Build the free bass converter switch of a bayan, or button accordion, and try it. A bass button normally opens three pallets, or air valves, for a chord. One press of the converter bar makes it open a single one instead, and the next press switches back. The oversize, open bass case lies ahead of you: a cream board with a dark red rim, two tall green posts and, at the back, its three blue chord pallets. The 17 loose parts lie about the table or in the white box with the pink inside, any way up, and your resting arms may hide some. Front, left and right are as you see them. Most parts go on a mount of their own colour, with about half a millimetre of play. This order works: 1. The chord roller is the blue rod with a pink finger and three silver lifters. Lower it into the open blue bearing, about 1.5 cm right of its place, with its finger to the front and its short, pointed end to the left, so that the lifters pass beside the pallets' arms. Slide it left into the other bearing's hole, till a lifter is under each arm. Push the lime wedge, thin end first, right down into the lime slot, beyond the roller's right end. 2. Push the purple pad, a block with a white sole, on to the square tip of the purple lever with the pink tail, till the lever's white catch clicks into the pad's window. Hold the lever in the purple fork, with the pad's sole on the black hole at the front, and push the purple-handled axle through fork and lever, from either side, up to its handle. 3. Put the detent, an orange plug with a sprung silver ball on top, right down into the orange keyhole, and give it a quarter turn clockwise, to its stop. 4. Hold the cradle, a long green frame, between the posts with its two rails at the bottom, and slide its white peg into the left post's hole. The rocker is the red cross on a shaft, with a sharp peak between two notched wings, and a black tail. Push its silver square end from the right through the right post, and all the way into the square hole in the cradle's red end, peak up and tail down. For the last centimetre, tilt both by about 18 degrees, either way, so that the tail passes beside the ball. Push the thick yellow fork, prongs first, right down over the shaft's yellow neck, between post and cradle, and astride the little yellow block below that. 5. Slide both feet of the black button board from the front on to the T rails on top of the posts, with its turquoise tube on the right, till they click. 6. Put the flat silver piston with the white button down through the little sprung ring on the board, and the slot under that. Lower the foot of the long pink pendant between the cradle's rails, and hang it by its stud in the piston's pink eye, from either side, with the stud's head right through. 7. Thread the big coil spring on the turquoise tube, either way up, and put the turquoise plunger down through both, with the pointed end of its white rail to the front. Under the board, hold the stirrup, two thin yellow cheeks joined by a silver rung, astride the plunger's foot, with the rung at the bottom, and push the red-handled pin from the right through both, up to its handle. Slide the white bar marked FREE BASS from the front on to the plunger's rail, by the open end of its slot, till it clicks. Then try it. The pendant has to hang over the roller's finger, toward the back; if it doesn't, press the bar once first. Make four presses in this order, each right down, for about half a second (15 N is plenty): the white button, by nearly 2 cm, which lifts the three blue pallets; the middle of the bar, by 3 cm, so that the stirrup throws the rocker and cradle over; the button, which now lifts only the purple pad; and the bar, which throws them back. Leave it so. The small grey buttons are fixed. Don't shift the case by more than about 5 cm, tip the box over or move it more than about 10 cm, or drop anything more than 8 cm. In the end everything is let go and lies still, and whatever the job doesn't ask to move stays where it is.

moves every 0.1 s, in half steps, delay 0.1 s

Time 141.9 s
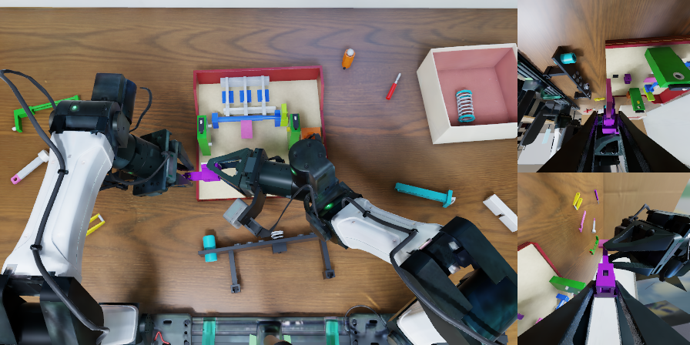C572 R478677316405521524478402501026 L470678314554584498503501600027

L483492502
L473478502
L462452506
L452436514505500503500
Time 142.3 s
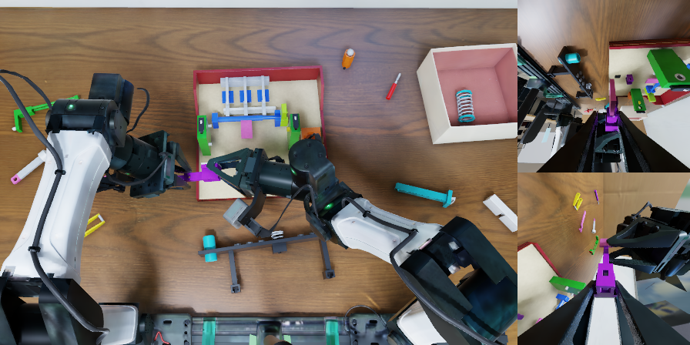C572 R478677316405521523478402501026 L469675312553585496502504600027

L445454518518504502513
L442482520526506502513
L436498510532508503506
L434498502538510504500
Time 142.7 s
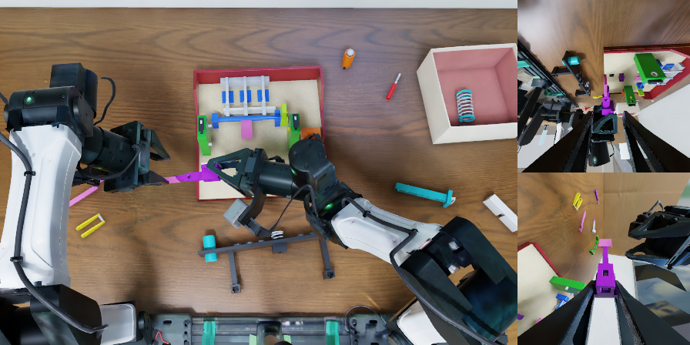C572 R478677316405521523478402501026 L460668314553585503499497600040

L424500493544512506500
L418504490547514508500
L402506480557518519500
L393506472566520527500
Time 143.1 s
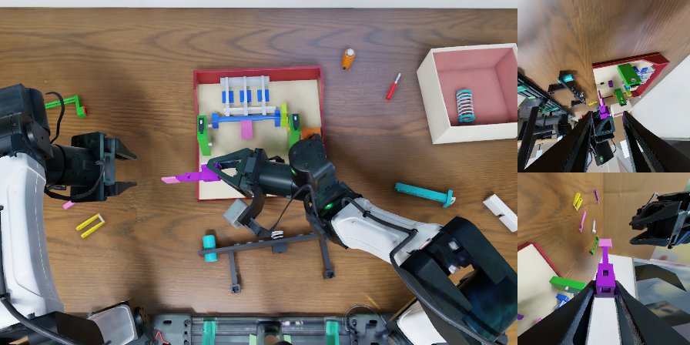C572 R478677316405521523478402501026 L446667312549584523499474596040

L388508459569522542500
L392512451568526552500
L395520448559528564500
L396528450553528573500
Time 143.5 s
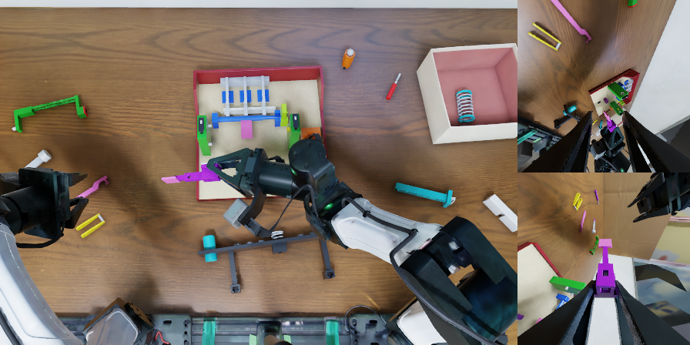C572 R478677316405521523478402501026 L426667303530580552510443582040

L395538454540526579500
L395546454531524581500
L393554454519522580500
L395562454509520578500
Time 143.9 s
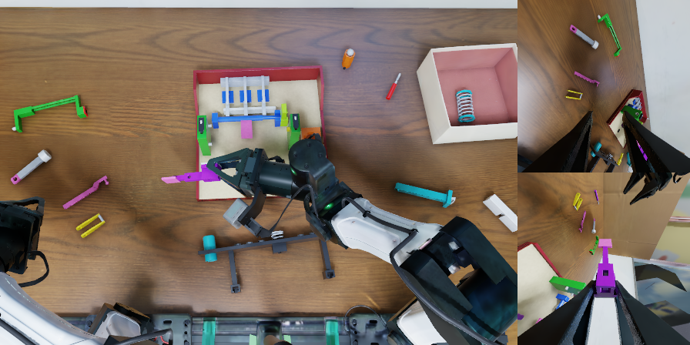C572 R478677316405521523478402501026 L408674294498573569539437568040

L399568457500518572500
L404576460495514567500
L411588466490512555500
L421594468488508546500
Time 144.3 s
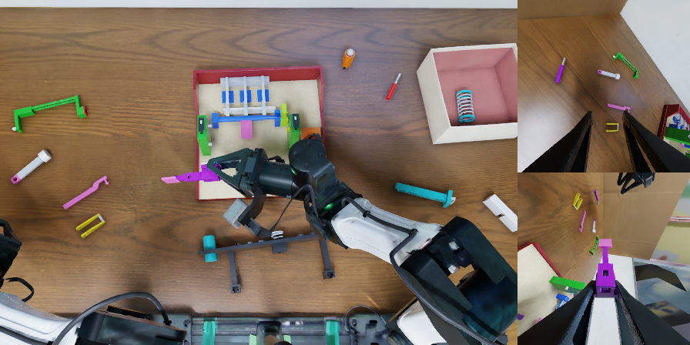C572 R478677316405521523478402501026 L388685287470564571564458565040

L437594472487506538500
L451590473487502532500
L465582474486500526500
L473576474485498523500
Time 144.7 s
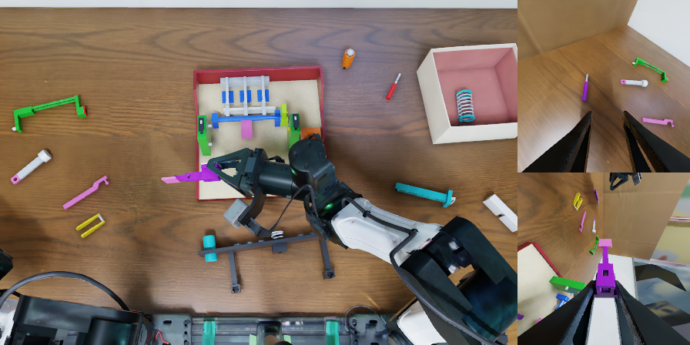C572 R478677316405521523478402501026 L375697284455556570573479565040

L481568473485498521500
L488564473486496517500
L491562477488496518500
L490560481488496518500
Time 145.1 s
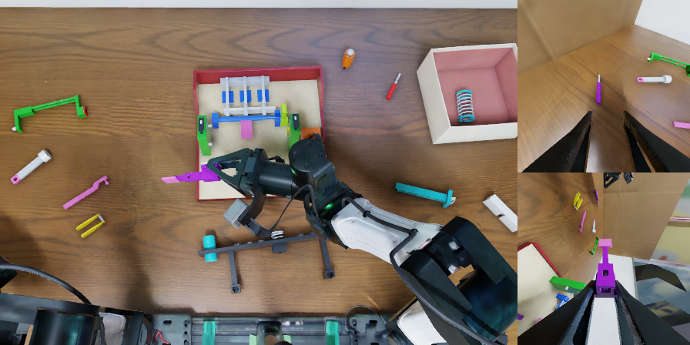C572 R478677316405521523478402501026 L370706282445550567575494566040

L483564502490498508500
L475566521492498500500
L482550518493498496500
L485524511495498497500
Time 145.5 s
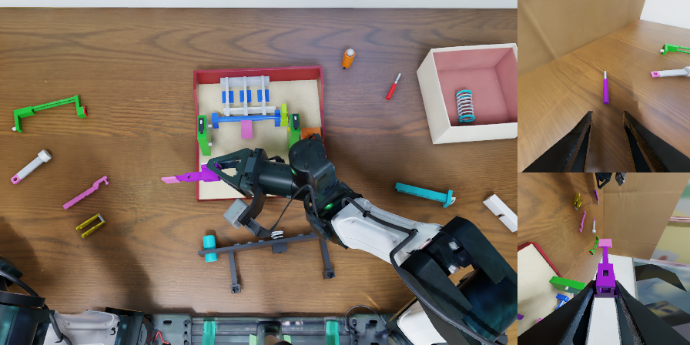C572 R478677316405521523478402501026 L368715282442549565575500567040

L483502502
L485498503
L489500504
L490500506
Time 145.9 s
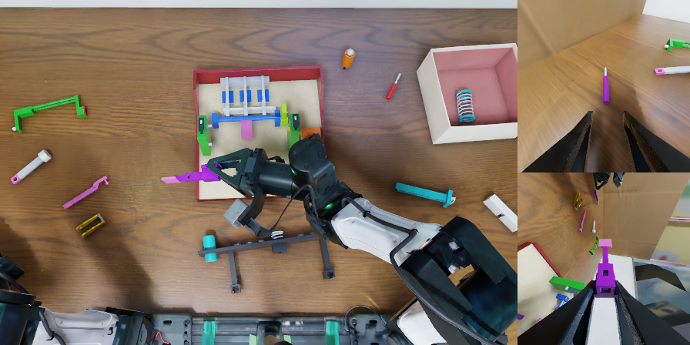C572 R478677316405521523478402501026 L367716283442551564574501567040

L493504505
L498504502
hold
hold
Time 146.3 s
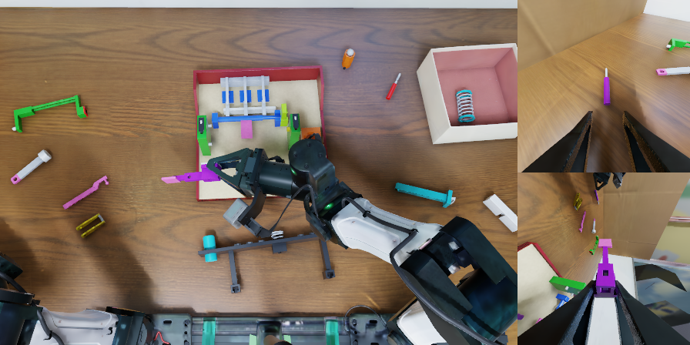C572 R478677316405521523478402501026 L366716283442551563574501567040

hold
L491508512
L484516519
L483520521500502500500
L486518515
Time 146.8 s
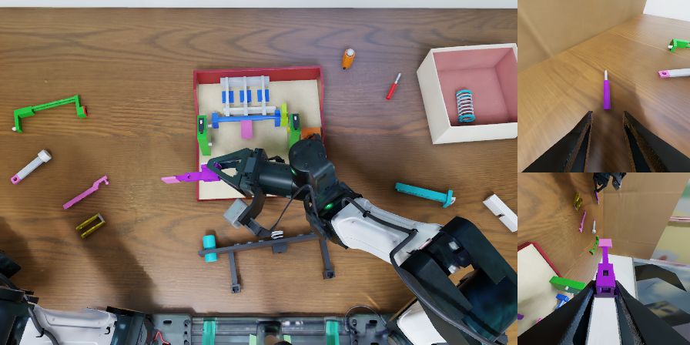C572 R478677316405521523478402501026 L364718286442550564575502567040

L487514513
L489512512
L492508508
L492508507
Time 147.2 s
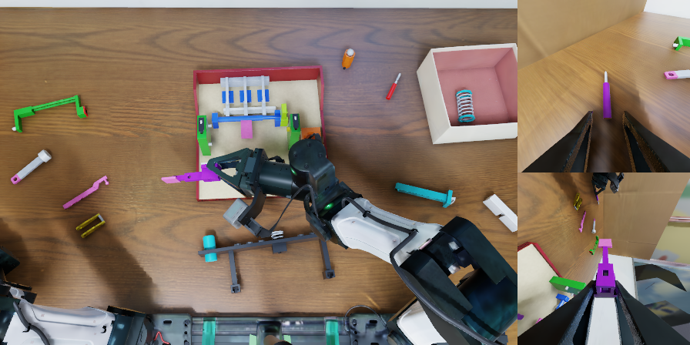C572 R478677316405521523478402501026 L362720288442550564575502566040

L492508508
L492510510
L494508507
L495504503
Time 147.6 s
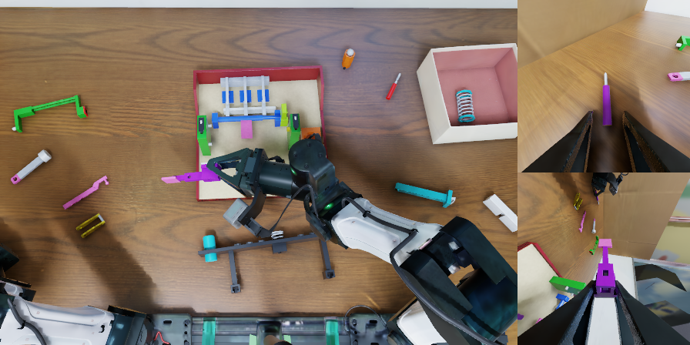C572 R478677316405521523478402501026 L360721290442550564575502566040

hold
hold
hold
hold
L500502498500500500460
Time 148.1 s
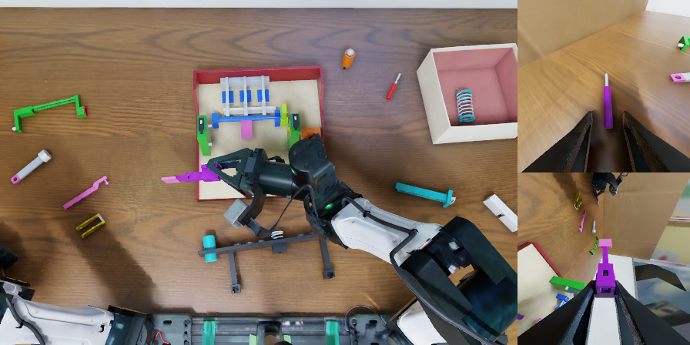C572 R478677316405521523478402501026 L360721290442550564575502567040

L502502498500500500460
L502502498500500500485
L502502498500500500490
L502502498500500500490
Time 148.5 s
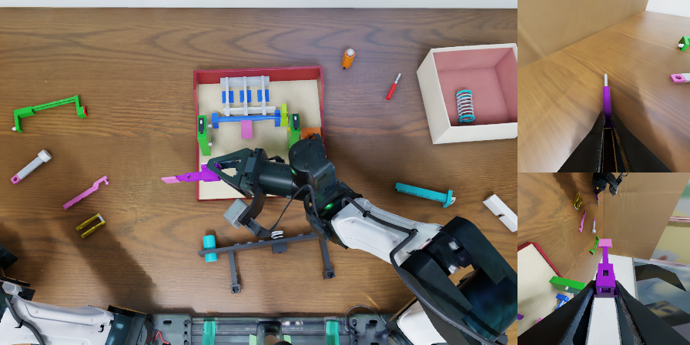C572 R478677316405521523478402501026 L360721290442550564575502567010

L502502498500500498490
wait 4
R508492490490506500490 L502478498
R515484481477510501490 L502454498
R526478477469518503490 L513432507498508502490
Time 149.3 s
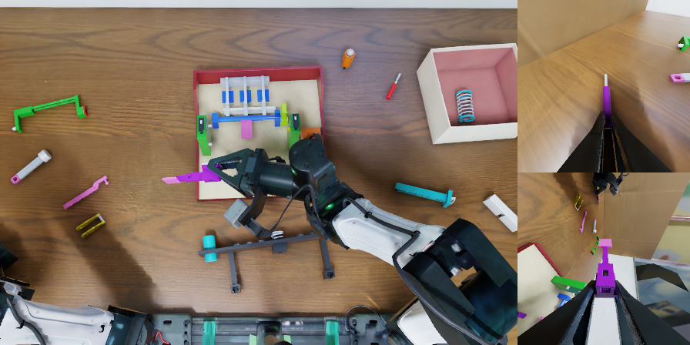C572 R479676315406523524477403503026 L361721290443552564575501567010

R529488472463520502490 L515414518496514507490
R538502469455524500490 L535412534495530513490
R544506469451528501490 L552414551492546517490
R555508465443536506490 L580422563490562518490
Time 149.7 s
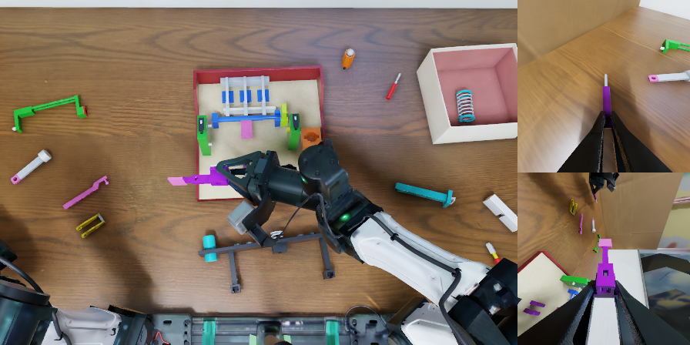C572 R484670311408527529479404521026 L367713291451558564578498562010

R562510460437542507490 L597420569491572523490
R559524472428552509490 L608428575492584525490
R552534485426558512490 L614436578496590528490
R543550501423566514490 L620448578500598529490
